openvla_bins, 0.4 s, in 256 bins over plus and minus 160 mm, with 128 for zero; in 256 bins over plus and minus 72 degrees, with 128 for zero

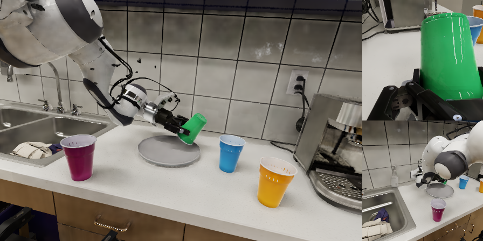R 47 41 748, 88 40 -24, -36 26 -89, 76. Camera 476, 9 -95 -29

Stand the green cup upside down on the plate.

122 139 134 128 128 128 225
